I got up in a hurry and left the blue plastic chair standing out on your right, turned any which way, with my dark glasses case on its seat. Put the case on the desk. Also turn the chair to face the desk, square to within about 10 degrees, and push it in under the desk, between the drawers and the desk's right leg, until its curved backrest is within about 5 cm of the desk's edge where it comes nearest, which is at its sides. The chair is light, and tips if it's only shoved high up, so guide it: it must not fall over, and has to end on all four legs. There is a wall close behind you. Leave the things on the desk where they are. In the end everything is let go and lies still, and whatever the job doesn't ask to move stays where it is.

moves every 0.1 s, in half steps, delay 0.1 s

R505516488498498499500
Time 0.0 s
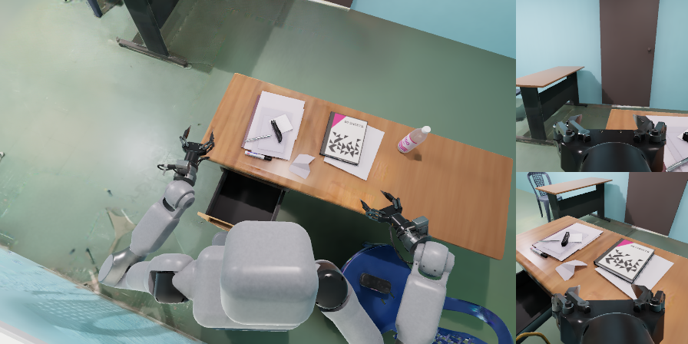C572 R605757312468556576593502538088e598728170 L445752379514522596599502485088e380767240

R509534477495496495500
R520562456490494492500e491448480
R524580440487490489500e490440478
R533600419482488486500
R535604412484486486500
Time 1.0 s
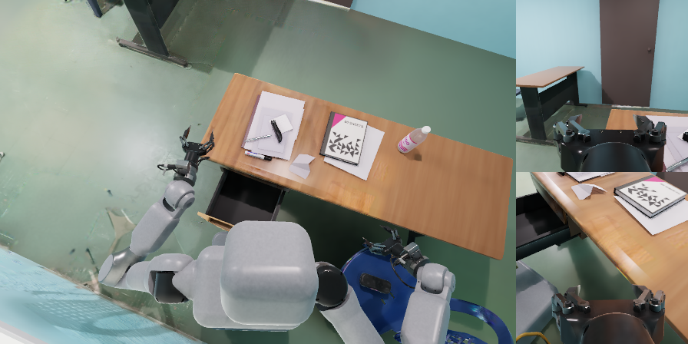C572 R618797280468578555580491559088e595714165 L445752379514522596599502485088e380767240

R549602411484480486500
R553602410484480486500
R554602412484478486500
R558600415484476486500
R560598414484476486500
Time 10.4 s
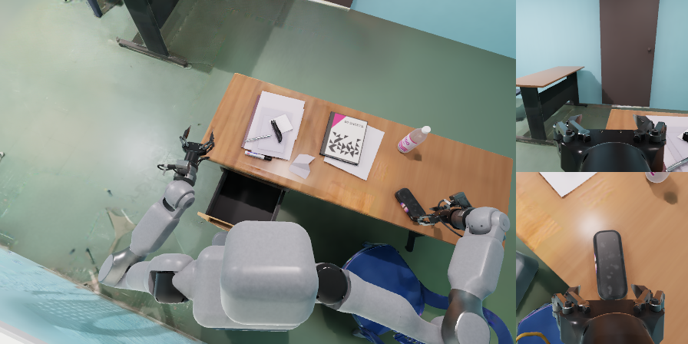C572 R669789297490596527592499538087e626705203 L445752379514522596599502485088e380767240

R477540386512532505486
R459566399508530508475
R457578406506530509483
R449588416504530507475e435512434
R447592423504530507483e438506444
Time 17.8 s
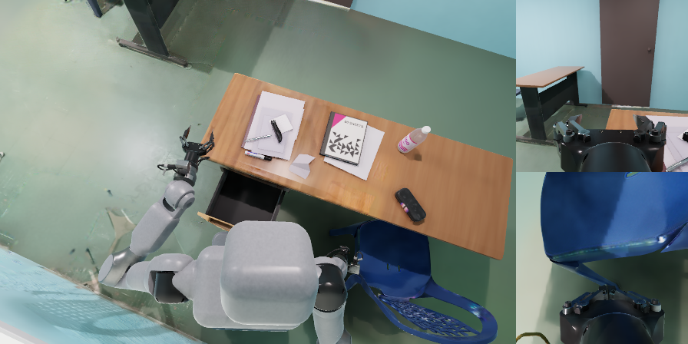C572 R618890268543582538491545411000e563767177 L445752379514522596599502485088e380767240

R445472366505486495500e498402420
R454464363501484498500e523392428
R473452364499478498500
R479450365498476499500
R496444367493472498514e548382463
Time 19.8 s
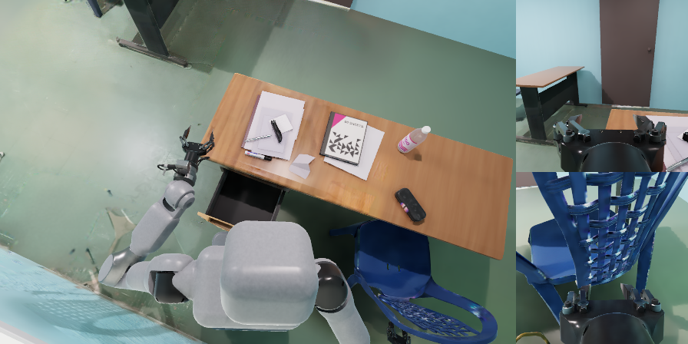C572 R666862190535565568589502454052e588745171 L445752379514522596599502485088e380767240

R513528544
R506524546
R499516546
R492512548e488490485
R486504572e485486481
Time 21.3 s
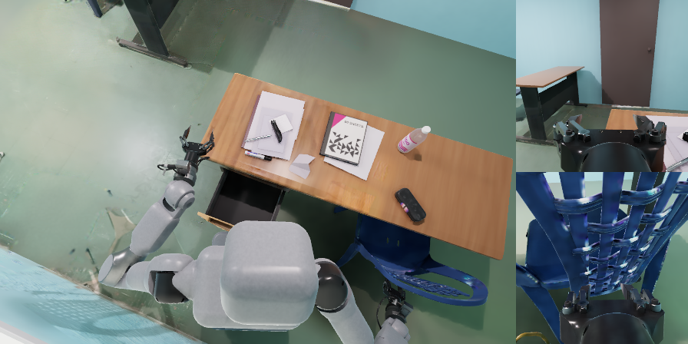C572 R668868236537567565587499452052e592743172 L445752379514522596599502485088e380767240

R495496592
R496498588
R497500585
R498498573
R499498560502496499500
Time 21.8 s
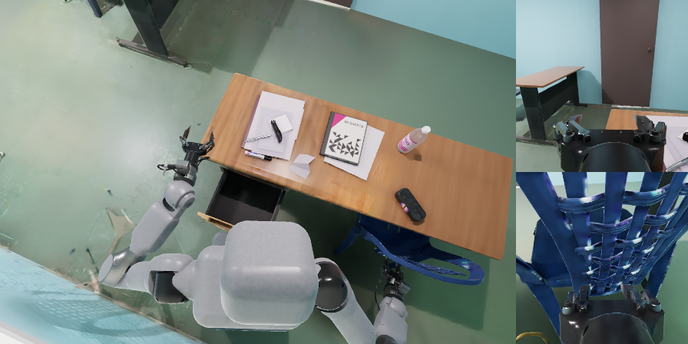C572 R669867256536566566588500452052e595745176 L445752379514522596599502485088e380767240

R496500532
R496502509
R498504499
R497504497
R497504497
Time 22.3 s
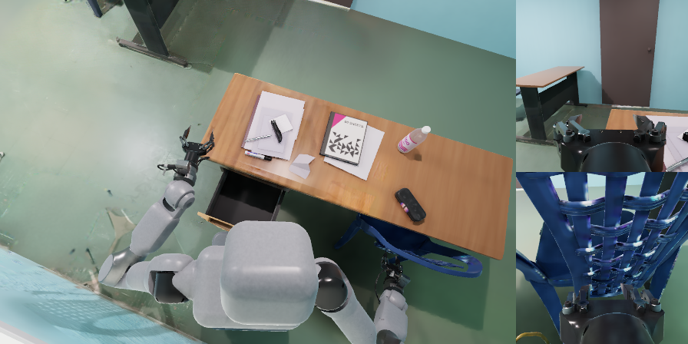C572 R669867263535565567589500454052e597746178 L445752379514522596599502485088e380767240

R497504497
R497504497
R497504497
R492496486
R489490472
R480482447499502502518
R472480425499502502518
R470478415497502503530
R470476417497502503521
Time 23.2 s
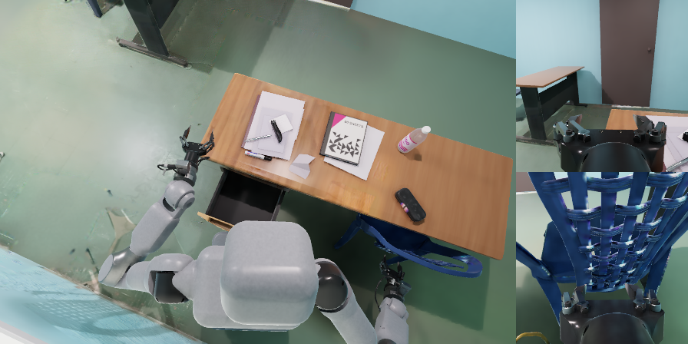C572 R666861254535564568589500454071e594740173 L445752379514522596599502485088e380767240

R475480436498502501513
R480490447
R488498468
R495502481
R495506487
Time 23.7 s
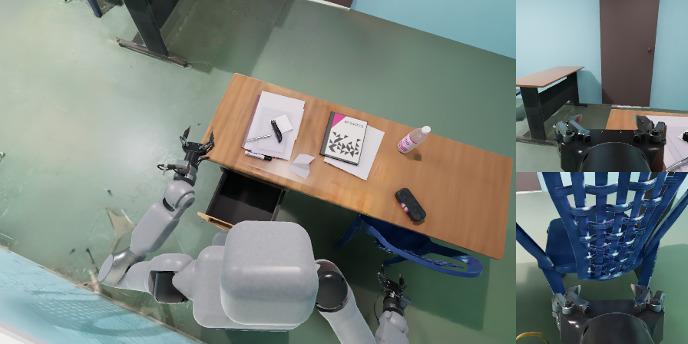C572 R662856245535564568589500454087e590733167 L445752379514522596599502485088e380767240

R496506485
R496508485
R496508485
R497506488
R497506490
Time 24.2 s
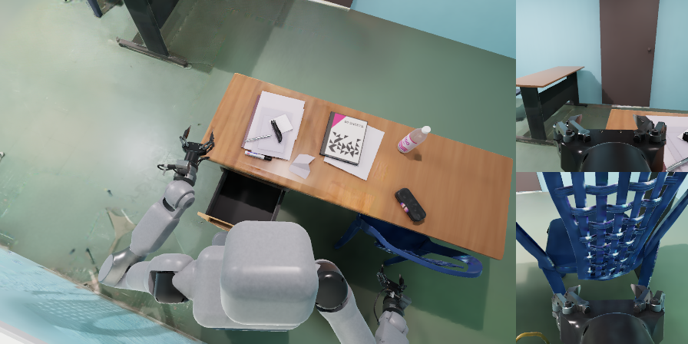C572 R662856244535565568589500454087e590733167 L445752379514522596599502485088e380767240

R498504494
R499502496
hold
hold
hold
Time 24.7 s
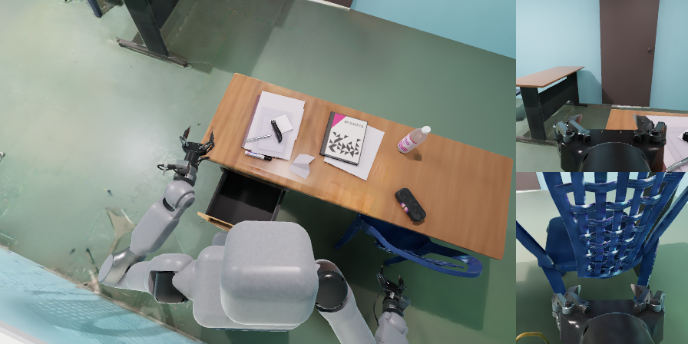C572 R661857243535565567589500454087e590733167 L445752379514522596599502485088e380767240

hold
hold
hold
hold
hold
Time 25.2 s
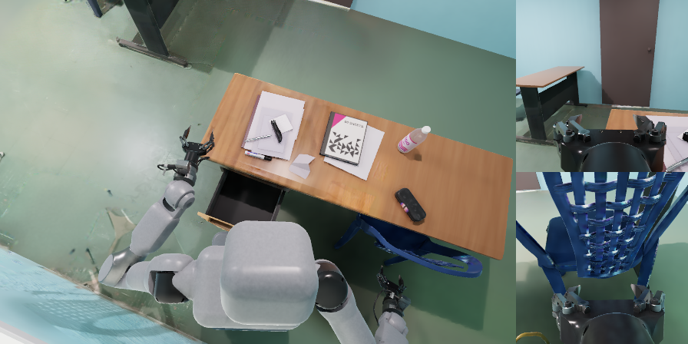C572 R661857243535565567589500454087e590733167 L445752379514522596599502485088e380767240

hold
hold
hold
hold
hold
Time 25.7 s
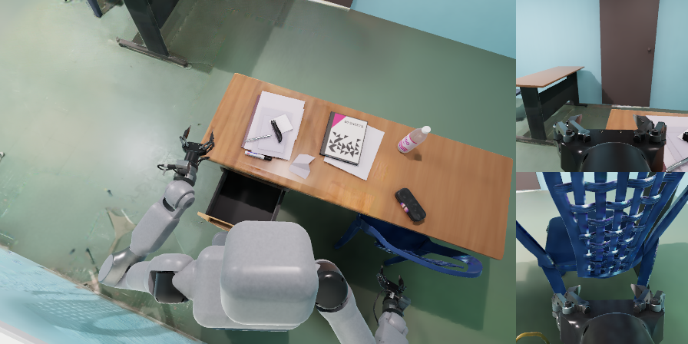C572 R661857243535565567589500454087e590733166 L445752379514522596599502485088e380767240

done
